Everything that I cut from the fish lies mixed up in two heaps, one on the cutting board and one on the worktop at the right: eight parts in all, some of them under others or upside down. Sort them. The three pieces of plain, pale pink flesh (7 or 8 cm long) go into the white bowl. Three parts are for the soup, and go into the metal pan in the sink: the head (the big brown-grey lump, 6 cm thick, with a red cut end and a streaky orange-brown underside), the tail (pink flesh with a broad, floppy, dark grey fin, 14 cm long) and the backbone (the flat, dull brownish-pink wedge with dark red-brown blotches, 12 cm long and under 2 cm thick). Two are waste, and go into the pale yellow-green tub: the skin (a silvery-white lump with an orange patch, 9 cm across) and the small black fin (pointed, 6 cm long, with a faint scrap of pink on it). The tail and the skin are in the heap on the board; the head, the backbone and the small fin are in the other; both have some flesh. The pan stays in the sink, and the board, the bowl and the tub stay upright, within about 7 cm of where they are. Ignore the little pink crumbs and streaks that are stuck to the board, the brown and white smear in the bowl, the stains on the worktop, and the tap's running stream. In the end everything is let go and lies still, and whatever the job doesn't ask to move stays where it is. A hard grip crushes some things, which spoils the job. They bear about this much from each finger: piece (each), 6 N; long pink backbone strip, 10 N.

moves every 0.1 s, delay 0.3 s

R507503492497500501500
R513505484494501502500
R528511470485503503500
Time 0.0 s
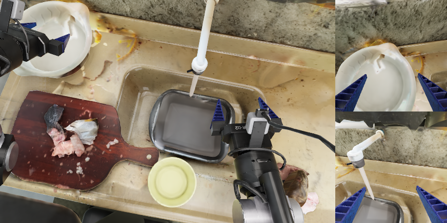C574 R551666308494528596600501506104e547675186 L425666358530559575594497466103e389673272

R536514460477504506500
R543513456472507506500
R542514456469508506500
R540513457468509506500
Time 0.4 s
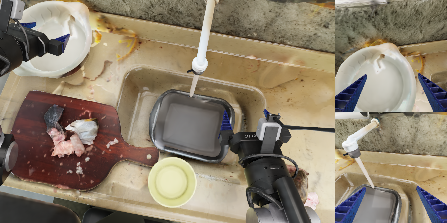C574 R558669299493543590600507504104e552668183 L425666358530559575594497466103e389673272

R539513458468510506500
R538512459468511504500
R537513458468512503500
R536512459471511502500e512442517
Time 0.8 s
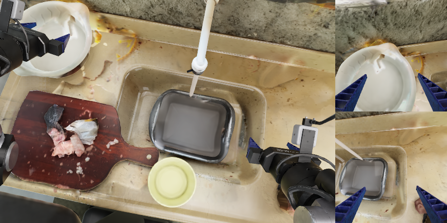C574 R574676280496579562598515487104e567647184 L425666358530559575594497466103e389673272

R536513459473511501500e507442517
R533513462478509500500
R527511468484507500500
R519506478490504499500
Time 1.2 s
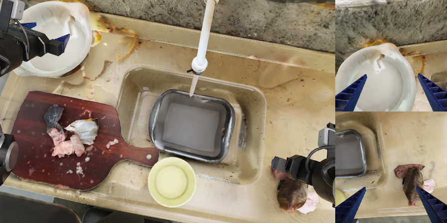C574 R588680263498597522594509467104e573626191 L425666358530559575594497466103e389673272

R514504485494502499500e499483504
R506502493e499487502
R503501495
hold
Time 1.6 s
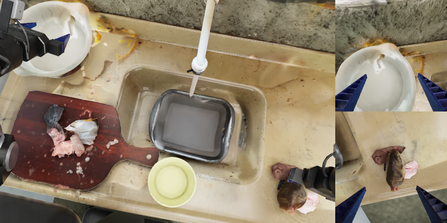C574 R598684252500600502591501459104e574615196 L425666358530559575594497466103e389673272

hold
hold
hold
R500512497500498501491
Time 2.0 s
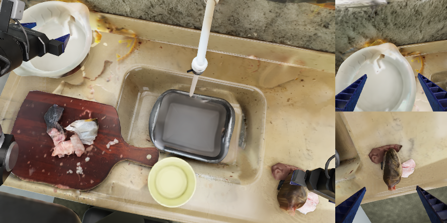C574 R599684250500600500591500458104e574612196 L425666358530559575594497466103e389673272

R501524494501496503491
R500538491501492505495
R500545492502490505500
R499541495501494503500
R498533499
R499521502
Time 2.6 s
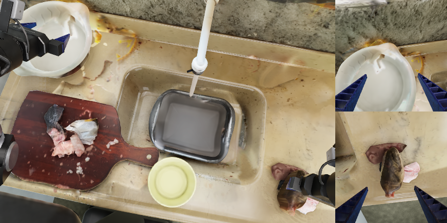C574 R599696248495600502594505467096e574617195 L425666358530559575594497466103e389673272

R499514501
R500506502
hold
R501499502
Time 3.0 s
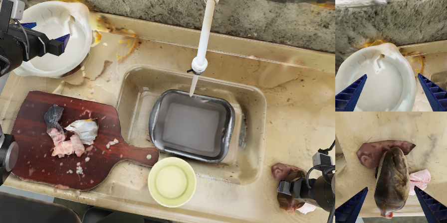C574 R598708247493600502595507470096e574623194 L425666358530559575594497466103e389673272

hold
hold
hold
hold
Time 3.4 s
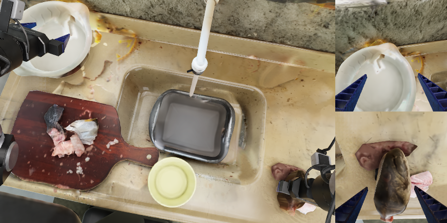C574 R598709247493600502595507470096e574624195 L425666358530559575594497466103e389673272

R501500500500500500460
R500500500500500500460
R500500500500500500460
R499500500500500500460
R499500500500500500460
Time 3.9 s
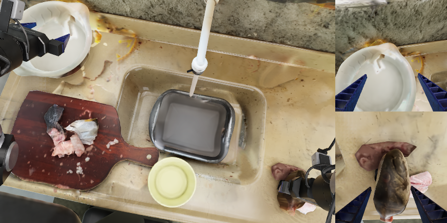C574 R599709247493600502595507470072e574624195 L425666358530559575594497466103e389673272

R500500500500500500460
R500500500500500500460
R500493500
R500486500
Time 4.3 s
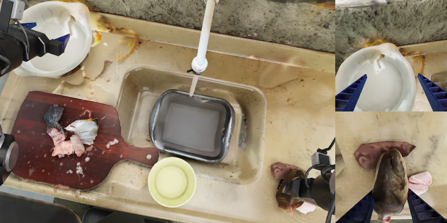C574 R598709247494600502595507470058e574624195 L425666358530559575594497466103e389673272

R498476502
R495470503
R492474507
R489481509
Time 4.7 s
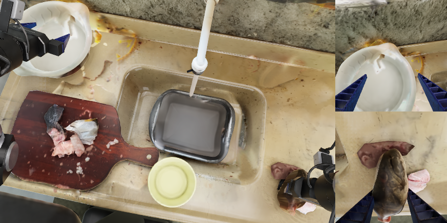C574 R598705248493600502595507470058e574622195 L425666358530559575594497466103e389673272

R492490505
R498496502
hold
hold
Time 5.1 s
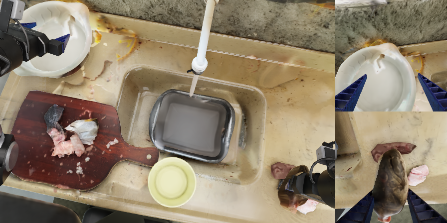C574 R595696250493600502595507470058e574617195 L425666358530559575594497466103e389673272

R493501505
R485501512
R470500525
R460501533
R453502539500499499490
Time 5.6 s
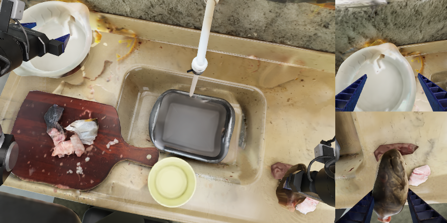C574 R593696252493600502595507469057e574617196 L425666358530559575594497466103e389673272

R450503541500500498490
R448503543
R449505543500499499490
R450510542500499498490
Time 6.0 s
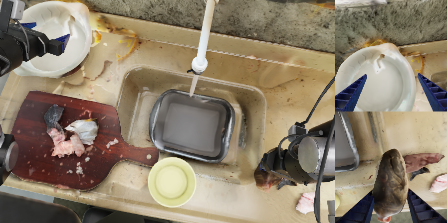C574 R576697265495600501594505467057e574621205 L425666358530559575594497466103e389673272

R450512541e484515548
R453520538500500499490e481511545
R457526537499501498490
R463537529
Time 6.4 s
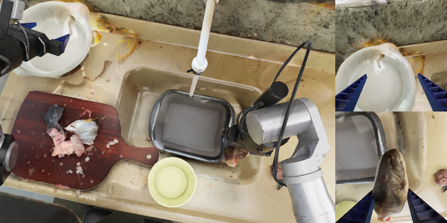C574 R556701282497600501594503467057e570634223 L425666358530559575594497466103e389673272

R471542523500500499490
R484543512
R491539507e489512508
R499532501e493508504
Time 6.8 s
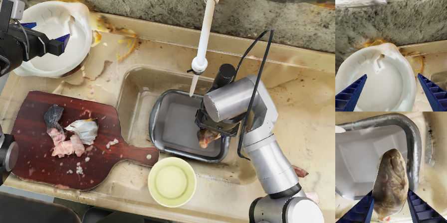C574 R540711295499600501594501466057e562641238 L425666358530559575594497466103e389673272

R500525500
R500516500
R500510499
R501504500
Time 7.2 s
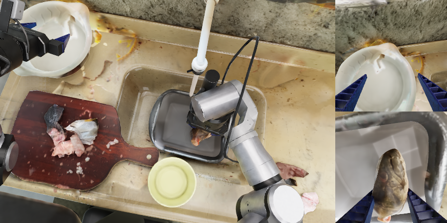C574 R536728299500600501594501466057e557647242 L425666358530559575594497466103e389673272

R500502499
hold
hold
hold
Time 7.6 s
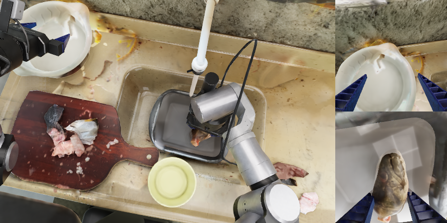C574 R536732299500600500594501466057e556649242 L425666358530559575594497466103e389673272

R500500500500500499518
R500500500500500499518
R499500500500500500515
hold
hold
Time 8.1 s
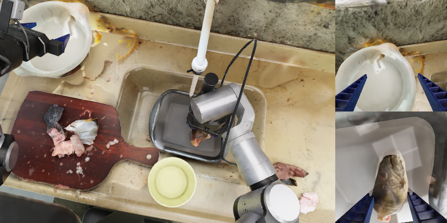C574 R536732298500600500594500466066e556649242 L425666358530559575594497466103e389673272

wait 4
R500489501
R500477501
R511459496500506500500
R520448490500513500500
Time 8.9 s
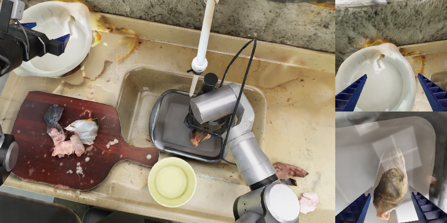C574 R535731298500600500594500466074e557648242 L425666358530559575594497466103e389673272

R536451483501522499500
R544460475501529499500
R551472468500534499500
R550478469500535500500e521468459
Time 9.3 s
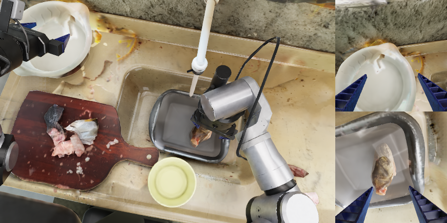C574 R541714295500600500588500452074e562641238 L425666358530559575594497466103e389673272

R551481468500535500500e516466460
R553482468499535499500
R552483468499533500500
R551483470500530500500
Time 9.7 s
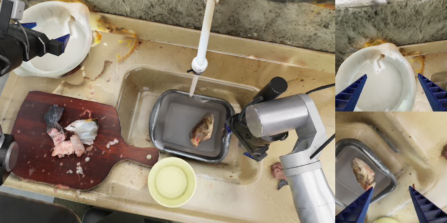C574 R558703285499600500559501419074e571630224 L425666358530559575594497466103e389673272

R544485474500523499500
R536488477499517499500
R526492483499511499500
R521494488500507499500
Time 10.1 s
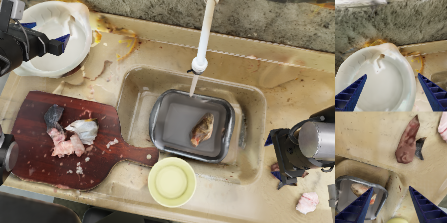C574 R581694271499600501512501401074e574616209 L425666358530559575594497466103e389673272

R511497494500503500500
R505499497
hold
hold
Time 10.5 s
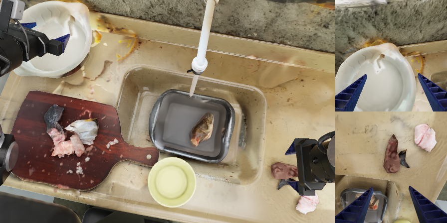C574 R590691265500600500497500400074e574610205 L425666358530559575594497466103e389673272

hold
R501511500500502500489
R501522500500503500489
R501537498499505500493
R502545498499506500500
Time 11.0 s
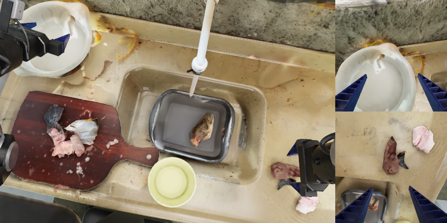C574 R591692265500600500496500400072e574611205 L425666358530559575594497466103e389673272

R500541497499504501500
R500533497
R501522498
R500515497
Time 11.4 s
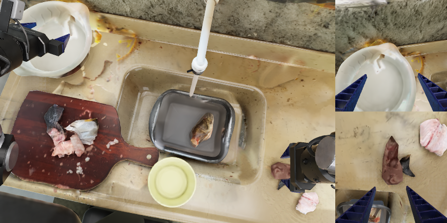C574 R591706265500600500490500400063e574618206 L425666358530559575594497466103e389673272

R501507499
R501503498
R501501498
R501501499
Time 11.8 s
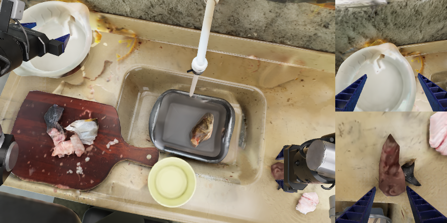C574 R591714265500600500489500401063e575623207 L425666358530559575594497466103e389673272

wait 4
R500500499500500500481
R501500499500500500481
R500501499500500500490
hold
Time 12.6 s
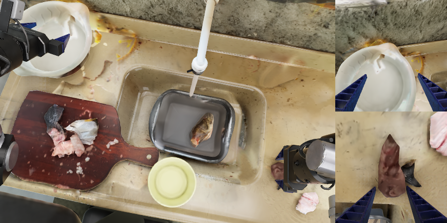C574 R591715265500600500489500401059e575623207 L425666358530559575594497466103e389673272

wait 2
R500493499500500500507
R500486499
R498475503
R494469505
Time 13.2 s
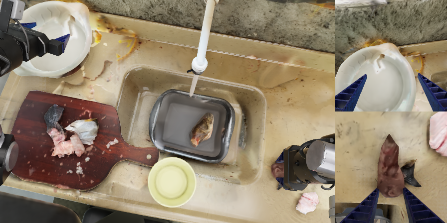C574 R591714265500600500489500401048e575622207 L425666358530559575594497466103e389673272

R490472509
R487479510
R490488507
R497494505
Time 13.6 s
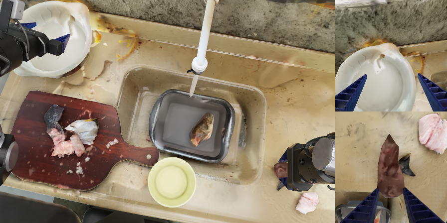C574 R590705265500600500489500401048e574618206 L425666358530559575594497466103e389673272

R500498502
R500498502
R500499502
R500499502
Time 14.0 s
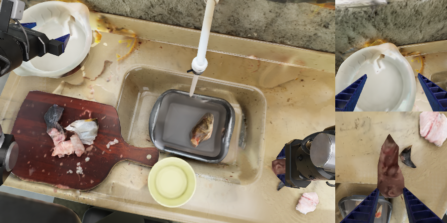C574 R587701267500600500489500401048e574616207 L425666358530559575594497466103e389673272

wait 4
R491502503500498500500
R483504506500497499500
R465510512501492499500
R453514516502489499500
R443516519502485499500
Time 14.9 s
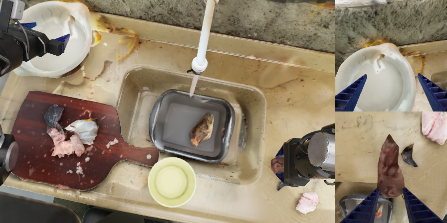C574 R585702268500600500490500400048e574617207 L425666358530559575594497466103e389673272

R442515520503482498500
R440515521503480499500
R441516520502480498500
R440516520503480497500
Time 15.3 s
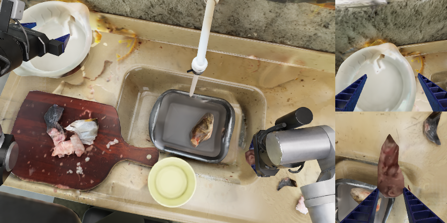C574 R566707275503600504507503400048e574623211 L425666358530559575594497466103e389673272

R440515520503479497500
R441516519502480497500e478537536
R442517520502481496500e473535538
R446520518501484497500
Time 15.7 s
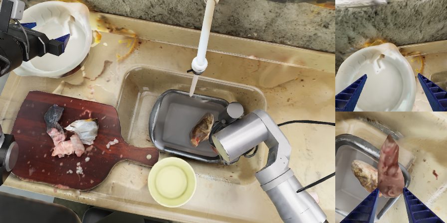C574 R543714285506599509535507406048e570635223 L425666358530559575594497466103e389673272

R451522516501486497500
R464526512501490497500
R472527508500493498500
R486526504499496499500
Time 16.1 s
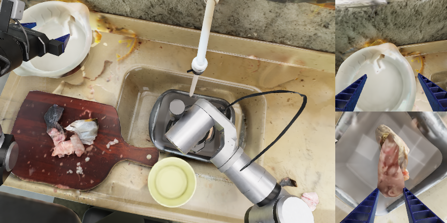C574 R519722293508599514557507418048e560648237 L425666358530559575594497466103e389673272

R494523501
R501516499
R500511496
R500505498
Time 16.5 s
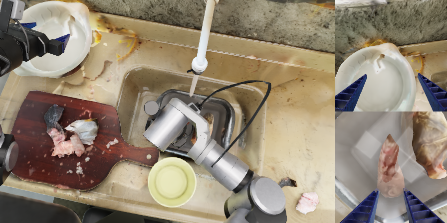C574 R510732297509598516565506424048e552654244 L425666358530559575594497466103e389673272

R500503498
R500501498
R500501498
R500501498
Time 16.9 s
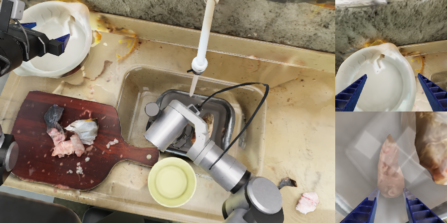C574 R510735297509598515564506424048e551656244 L425666358530559575594497466103e389673272

R500501498
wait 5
R500500500500500500514
R500500500500500500512
R500500500500500500507
hold
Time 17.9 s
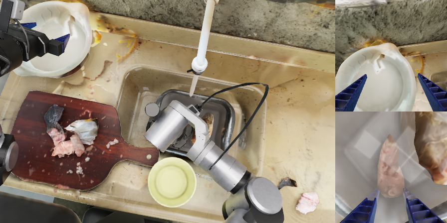C574 R510735297509598515565506424050e551656243 L425666358530559575594497466103e389673272

hold
hold
hold
hold
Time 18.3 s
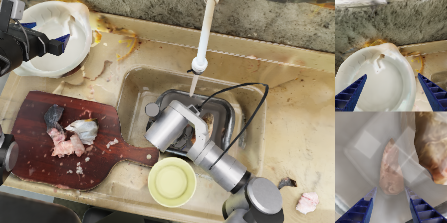C574 R510735297509598515565506424059e552655243 L425666358530559575594497466103e389673272

R500490498
R499480497
R513467493501503501500
R528460486500505502500
R545464480499507501500
R551470478499508502500
R556475476499509502500
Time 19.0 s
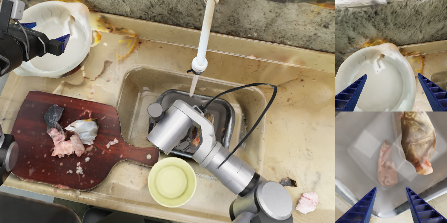C574 R513726293508599514563506422059e556651240 L425666358530559575594497466103e389673272

R558477476499510503500
R559479476498512503500
R560479477498513502500
R560479477497512502500
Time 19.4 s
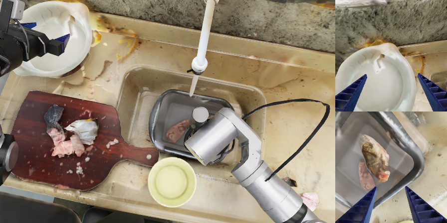C574 R535714283506599510553506415059e569637225 L425666358530559575594497466103e389673272

R561479476497513502500
R562479476498513501500
R562479476497512501500e496468482
R558480477497510501500e496477489
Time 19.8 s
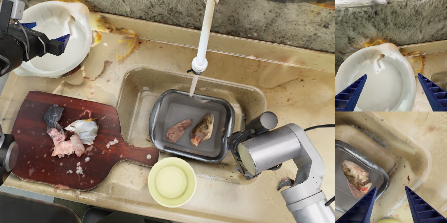C574 R559705272502600506538504408059e574620209 L425666358530559575594497466103e389673272

R553482479498509500500
R545485482499507500500
R537487485499506500500
R527491489499504500500
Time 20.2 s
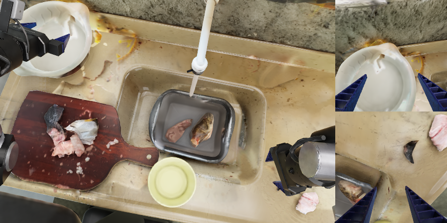C574 R582696262500600502525501403059e573607202 L425666358530559575594497466103e389673272

R520494493499503500500
R509497497
R503498501
R501499501
